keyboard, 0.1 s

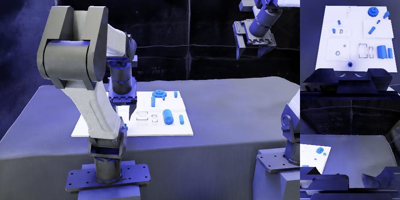R 346 232 966, -10 71 69, 99 1 14, 74. L -81 372 770, -3 86 51, 100 0 5, 32. Camera 441, 0 38 93, 100 0 0

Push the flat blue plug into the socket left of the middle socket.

L> f1
